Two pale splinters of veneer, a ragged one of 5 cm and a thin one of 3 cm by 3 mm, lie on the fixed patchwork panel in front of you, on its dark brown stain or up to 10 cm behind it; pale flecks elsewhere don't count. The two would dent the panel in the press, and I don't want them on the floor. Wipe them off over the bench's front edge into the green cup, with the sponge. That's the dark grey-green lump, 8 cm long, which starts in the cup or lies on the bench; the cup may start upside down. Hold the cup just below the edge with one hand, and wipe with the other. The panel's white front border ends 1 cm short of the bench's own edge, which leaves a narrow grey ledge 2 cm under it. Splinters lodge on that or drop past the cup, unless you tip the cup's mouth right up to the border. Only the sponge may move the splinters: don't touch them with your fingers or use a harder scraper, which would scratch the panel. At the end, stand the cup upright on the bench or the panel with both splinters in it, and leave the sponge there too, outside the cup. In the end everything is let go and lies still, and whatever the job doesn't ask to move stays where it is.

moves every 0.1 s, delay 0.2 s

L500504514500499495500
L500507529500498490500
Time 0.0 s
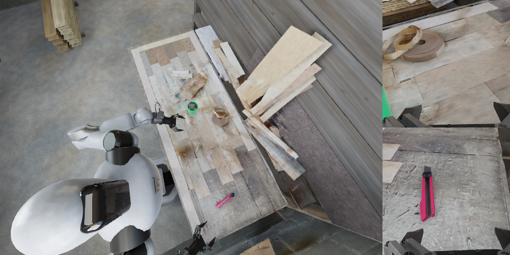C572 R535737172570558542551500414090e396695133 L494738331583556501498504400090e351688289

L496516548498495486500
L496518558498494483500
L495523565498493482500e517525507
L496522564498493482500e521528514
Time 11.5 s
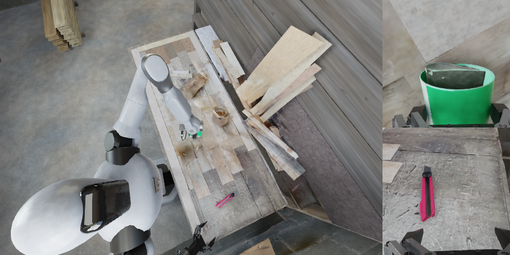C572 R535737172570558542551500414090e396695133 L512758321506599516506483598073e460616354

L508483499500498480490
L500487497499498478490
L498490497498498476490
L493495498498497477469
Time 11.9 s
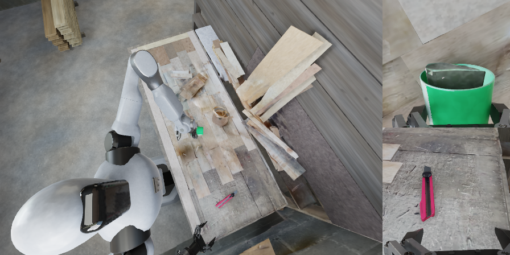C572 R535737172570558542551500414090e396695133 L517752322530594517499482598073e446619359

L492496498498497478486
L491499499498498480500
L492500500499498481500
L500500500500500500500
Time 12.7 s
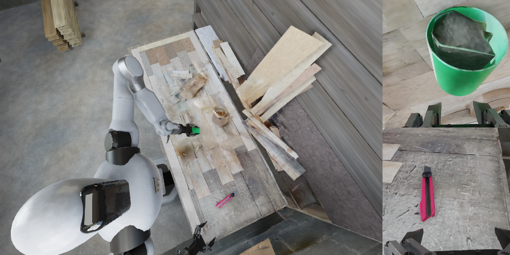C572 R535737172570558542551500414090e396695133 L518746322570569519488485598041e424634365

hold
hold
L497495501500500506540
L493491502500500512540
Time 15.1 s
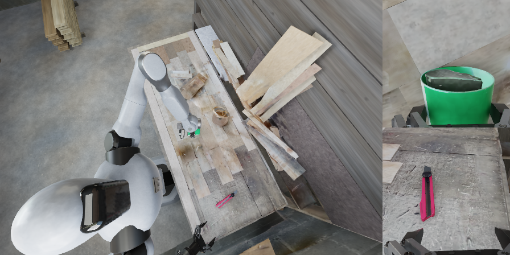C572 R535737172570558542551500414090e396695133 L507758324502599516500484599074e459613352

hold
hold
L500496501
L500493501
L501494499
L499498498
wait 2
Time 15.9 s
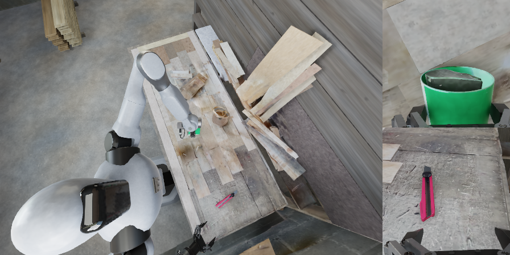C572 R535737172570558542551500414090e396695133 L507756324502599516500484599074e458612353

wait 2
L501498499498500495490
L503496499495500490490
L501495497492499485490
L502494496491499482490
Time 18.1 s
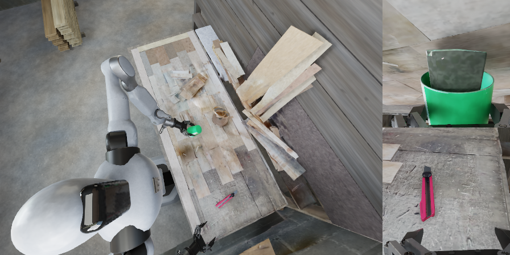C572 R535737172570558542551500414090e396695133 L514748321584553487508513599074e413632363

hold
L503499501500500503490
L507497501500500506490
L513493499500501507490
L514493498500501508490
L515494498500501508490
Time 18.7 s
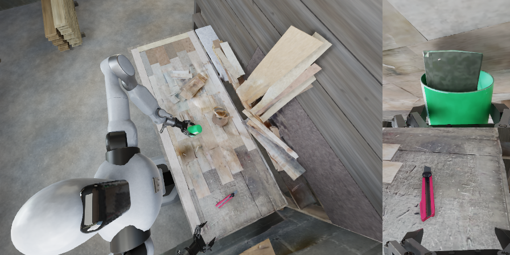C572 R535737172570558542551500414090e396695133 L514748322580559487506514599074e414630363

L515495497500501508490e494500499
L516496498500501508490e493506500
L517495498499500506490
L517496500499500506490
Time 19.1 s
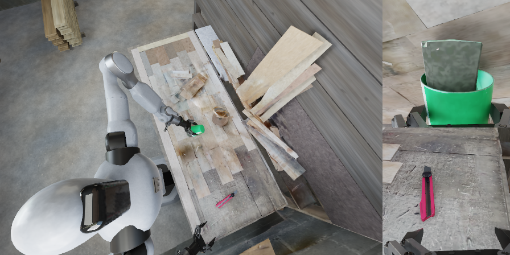C572 R535737172570558542551500414090e396695133 L519748322571569487504515599074e413629363

L516498500500500506490
L519497501500500505490
L519498501500500504490
L520498502500500503490
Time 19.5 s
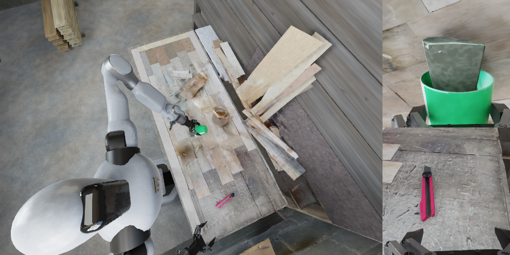C572 R535737172570558542551500414090e396695133 L524749322563576486503516599074e410636363

L520499502499500503490
L523498502499499502490
L524497503500499501490
L526495501
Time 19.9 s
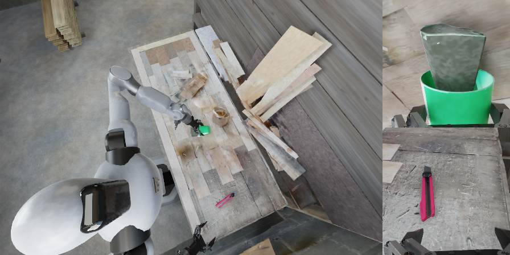C572 R535737172570558542551500414090e396695133 L530750322557581485503517599074e405656363

L526495502500499500490
L525491501499499501490e522518499
L525486501500500502490e526509502
L517484503501500503490
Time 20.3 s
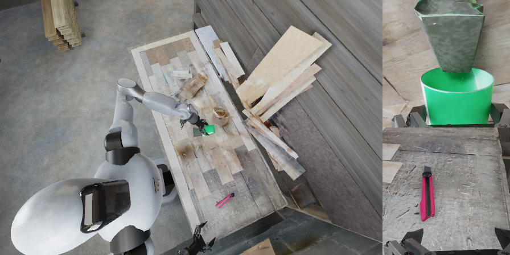C572 R535737172570558542551500414090e396695133 L540749322555582485501518598074e409675360

L511484500500500503490
L506491501e511485506
L502496503
hold
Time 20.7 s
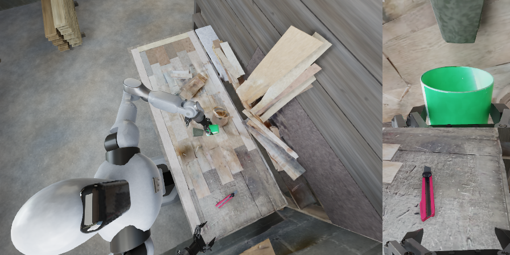C572 R535737172570558542551500414090e396695133 L545743323552584485501517599074e416675361

hold
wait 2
R499500512499495498500 L498492502494491501490
R499500524497490497500 L495485504488482503490
R497502538496484496500e513489473 L489478508484474504490
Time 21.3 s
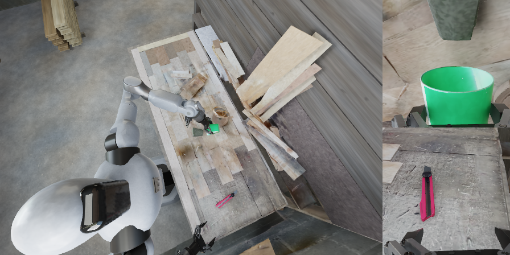C572 R535737173570557543553499415090e397694131 L544742323552584484495521598074e415671362

R496501546495480494500e519489468 L485474508480469505490e483461506
R494502549494479494500 L476480509478468506490e478441505
R495501550495479494500 L469488509477468506490
R497500550495479494500 L460497508476468506490
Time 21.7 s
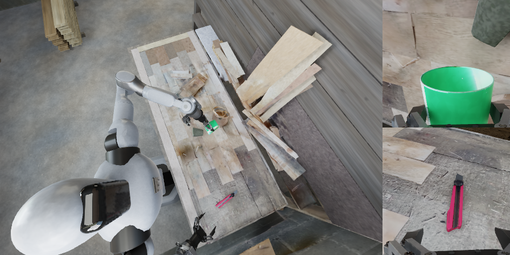C572 R533738186563556554570489429090e403691123 L540734325554582483459544580074e410659363

R497501549495479494500 L455501506476469506490
R496501549495479494500 L452505506476470507490
R496501549495479494500 L452504506476469507490
R496500549495479494500 L452503502475470507490e491449476
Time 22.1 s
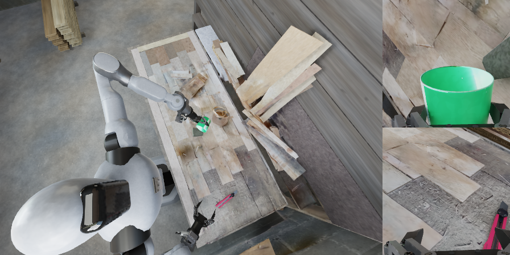C572 R531739205550556566586478454090e418693113 L526730328559578479429562532074e403627359

R497500548495479493500 L451503496473472508490e492456476
R497501548495479493500 L448506490471474510490
R497501548494479494500 L448506486470475511490
R497501548494479494500 L446508480468477512490
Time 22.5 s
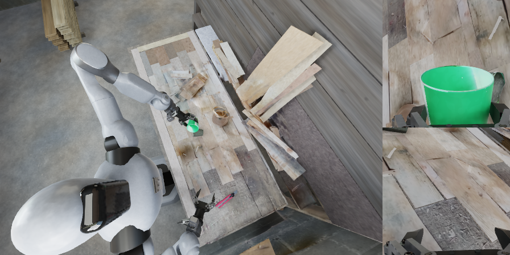C572 R528739224534557575593467483090e441697107 L507731327562574475421556474074e399607350

R498500548495479493500 L445509476467479513490
R498501547495479493500 L445511470468482516490
R498500548495479493500 L447511467469484517490
R499500549495479493500 L452511461470488519490
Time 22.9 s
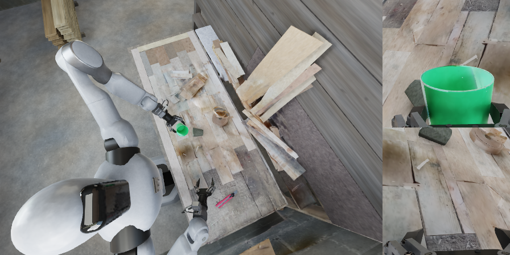C572 R526741244514561578588457518090e469706114 L484734315560568457433514427074e399600346

R499500549495479494500 L454513456471491521490
R499500548495480494495 L458513451472493522490
R499500547495480493495 L459514449473494524490
R498501547494480493500 L462515449477492526490
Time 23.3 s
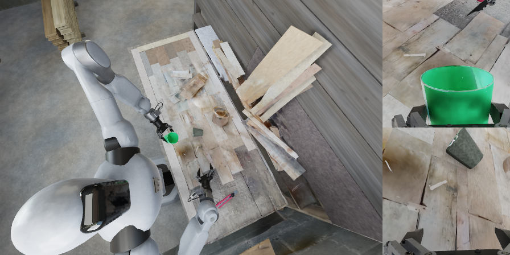C572 R525741262497566575574452546089e491713131 L466738296550560438448463423074e404603349

R499501547494480493500 L464516449482490527490
R499501548494479494500e553484551 L467515448486489528490
R500502547494480494500e552476551 L469516449489488529490
R501503545494480493500 L481518462492491520490e507534514
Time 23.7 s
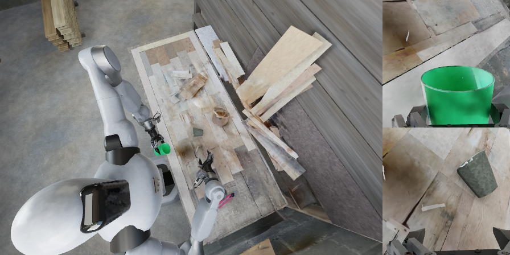C572 R523741278484572568555450567086e507714150 L454745279539557428476431432074e407613356

R499503545494480493500 L491520473495495511490e504537513
R500503546494480493500e536466559 L499525487498498505490
R501503546494480493500e533459560 L504525493
R504504535494485494500 L506522498
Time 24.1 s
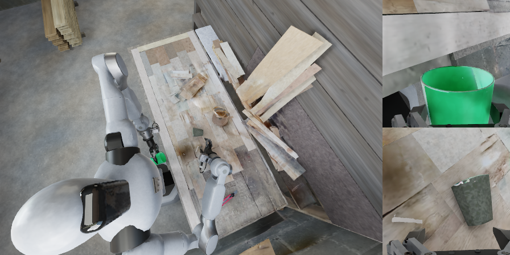C572 R522741299471579554524451584086e524704176 L447754264532559426502421439074e409628361

R502503526495489496500 L505516499
R503503512497495498500e509481518 L503508500
R502501504e507487503 L502503501
R504502498
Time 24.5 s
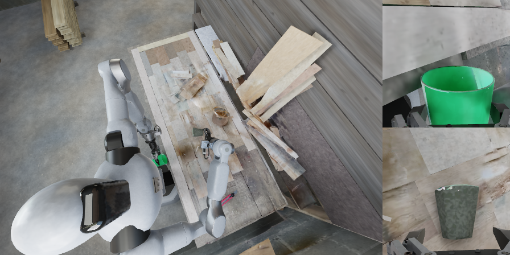C572 R522742310468583545506455589086e530694191 L449760263532559426503421439074e408636363

R501501499
hold
hold
R498506502500500500495
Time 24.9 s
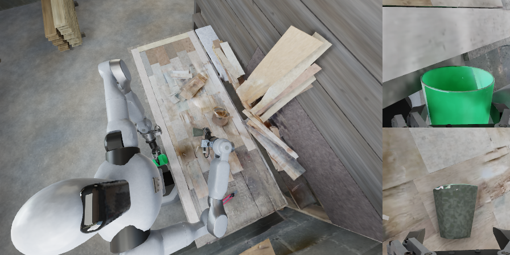C572 R522742310468584544506456589086e532691193 L449760263532559426503421439074e408637363

R494511505500500500495
R489519509500500501492e503493504
R485523512500499501495e503492507
R490526510
R489525512
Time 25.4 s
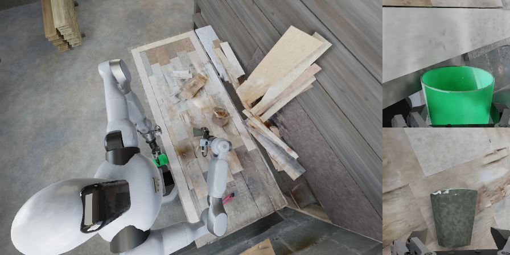C572 R519747313467583545506455589079e532691194 L449760263532559426503421439074e408637363

R491521510
R493517507e500498507
R497508504500500500460e502495503
R500503500499500499460
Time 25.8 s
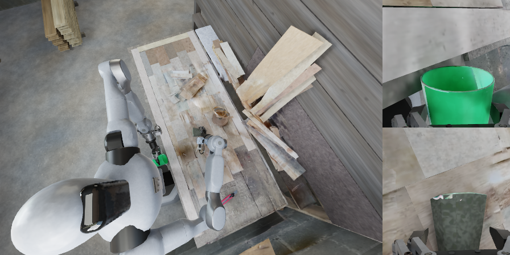C572 R516756317468584544506455589078e530691198 L449760263532559426503421439074e408637363

R500500500500500500460
R499501499500500500460
R500501499500500500460
R500501499500500500460
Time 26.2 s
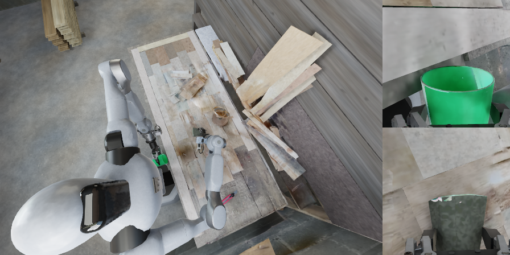C572 R515757318468584544506455589056e531690198 L449760263532559426503421439074e408637363

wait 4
R503493494
R506485489
R514478479500498499490
R518473474501496499490
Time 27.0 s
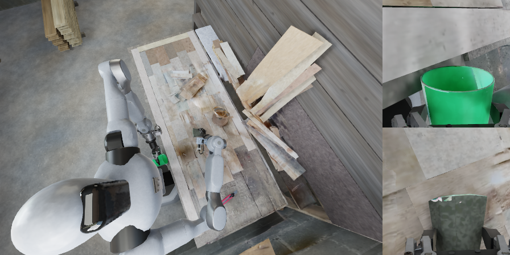C572 R516756316468584544506456589056e532690196 L449760263532559426503421439074e408637363

R525483465500494499490e513479471
R528493459500493499490e511480469
R529503459500494498490
R525507462500495499490
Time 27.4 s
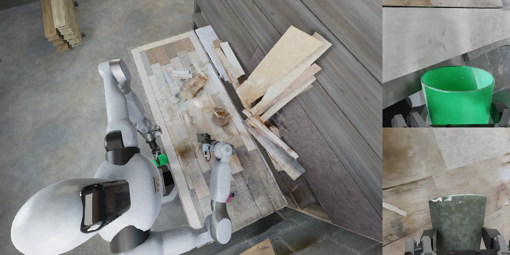C572 R524749303465584541499456590056e536685187 L449760263532559426503421439074e408637363

R516504474500497499490
R512501483
R504498494e503492494
R501498500e503492499
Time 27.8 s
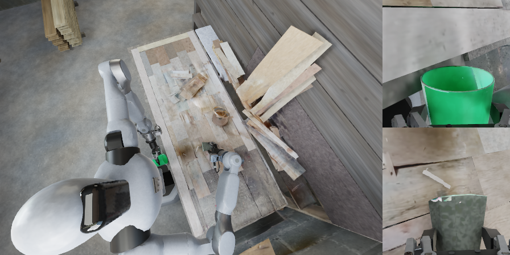C572 R534752289464585539493456590056e537682177 L449760263532559426503421439074e408637363

R500497502
R500498502
R500497503
R500497503
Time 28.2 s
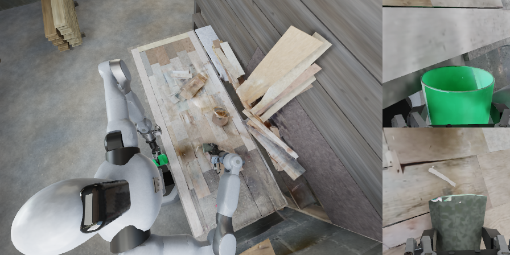C572 R535752288464585539493456590056e538680175 L449760263532559426503421439074e408637363

R499498502
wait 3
R496505500
R491512499500501500490 L502500500
R487517497 L503500501
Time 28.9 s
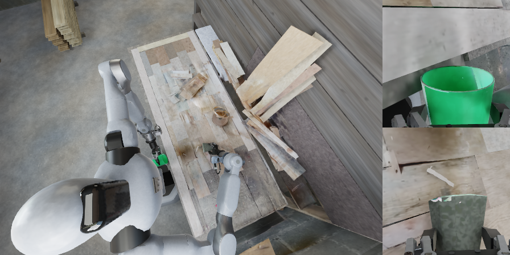C572 R535751289465585539493456589056e538681175 L449760263532559426503421439074e408637363

R487518496500502501490 L504500502
R482510498500495501490 L504500502
R476504499500487500490 L503500501
R470504499499484500490
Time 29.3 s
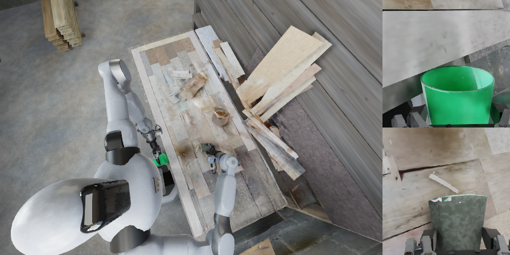C572 R531756289465584540494455589056e537683175 L450761264532559426502421439074e407637363

R470504497499485500490
R470504494499488500490
R468503492499490501490
R467503489499492501490e501496498
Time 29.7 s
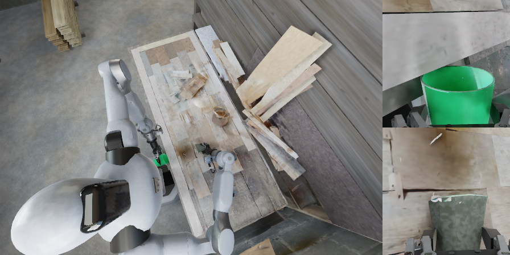C572 R521756289458584533477455586056e537683178 L450760264532559426502421439074e407637363

R468503489499494500490e501497494
R469504486499498500490
R470503486
R469504485499503501490
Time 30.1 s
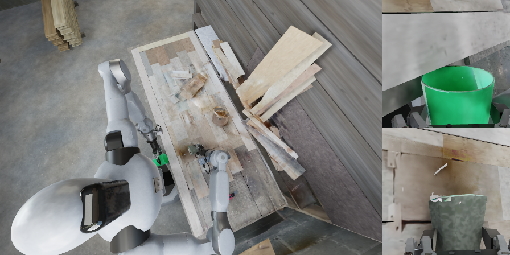C572 R510756286455584529469455584056e537682177 L451760264532559426502421439074e407637363

R468504485499504501490
R467503485499505501490
R466503485499506501490
R464504486499505501490
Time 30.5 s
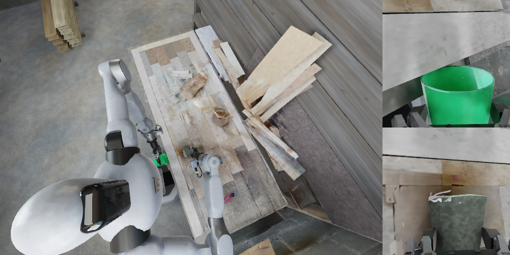C572 R500756281457585532475455586055e536684170 L451760264532559426502421439074e407637363

R465504486499505501490
R463504486499504501490
R463504486499503501490
R463504487499499502490e491515496
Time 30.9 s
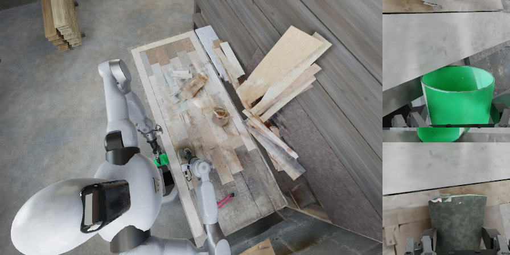C572 R490755278461585537484455588055e534687165 L451760264532559426502421439074e407637363

R464504488499497502490e492515500
R468504490498495502490
R468504490498492502490
R473505492498490501490
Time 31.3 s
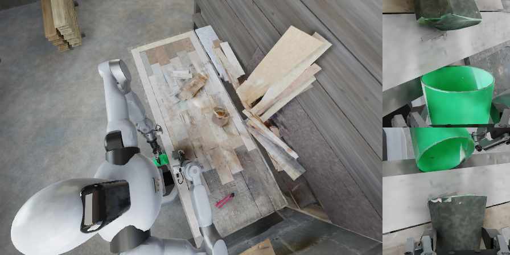C572 R479755275462584537484454587055e532691163 L451760264532559426502421439074e407637363

R475505492498489501490
R478505493498489501490
R481505493498489501490
R487505493498493501490
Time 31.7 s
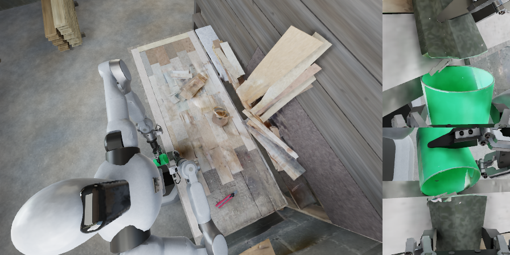C572 R471755273456584531472454585055e532692167 L451760264532559426502421439074e407637363

R492505493498497501490
R502500496
R510495499
R525492499
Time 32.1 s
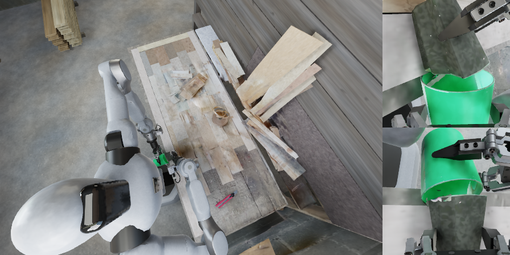C572 R468755273453584528468455583055e533691169 L451760264532559426502421439074e407637363

R534488498500501499490
R540492487500506499490
R540494479500509499490
R531497478500508500490
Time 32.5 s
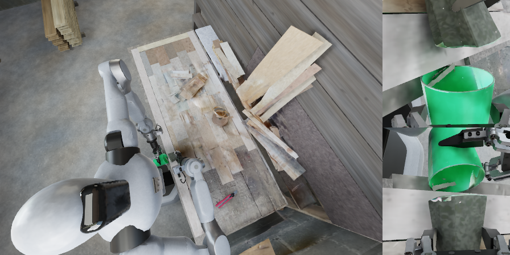C572 R479751271454584528469455584055e534687165 L451760264532559426502421439074e407637363

R522496484501506500490
R510498491e499492486
R503499497e501494496
R500500499
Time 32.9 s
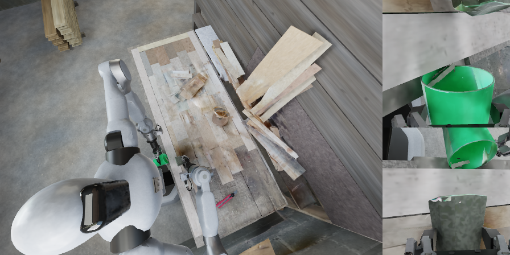C572 R489750264457584533477455586055e533684154 L451760264532559426502421439074e407637363

hold
hold
R502501498 L498500499502500496490
R504502496 L495501498503500492490
R507502495500501500490 L493501497505500487490
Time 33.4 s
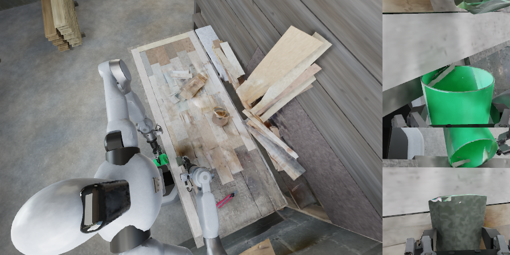C572 R489750264457584532477455586055e533682153 L451761264533559426501421438074e407637363

R509502494499502500490 L493501495506500484490
R510502493 L494499494506500482490
R510502494500502499490 L494498495506500481490
R511502494 L496496499507500480490
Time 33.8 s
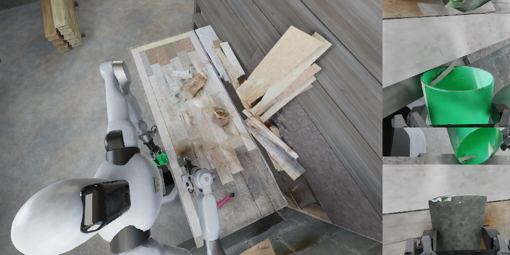C572 R491751262457584532478456587055e533682151 L450761264545557432485429431074e408639363

R510501494500502500490 L498493500508500479490
R510501494 L506484507509500477490
R510501494500502500490 L512477513509500475490
R510501494500503500490 L520476519512501478490
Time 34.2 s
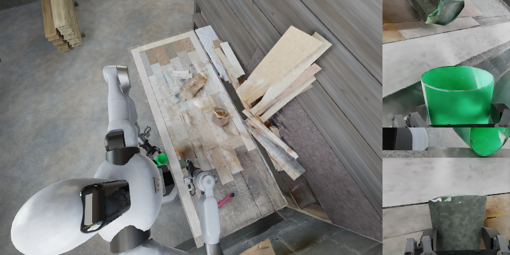C572 R495752259458585533480456587055e532681147 L452757266564547439462451422074e407645364

R506501497 L512487512507500490490
R502500499 L505493502
L500497497
L500497498
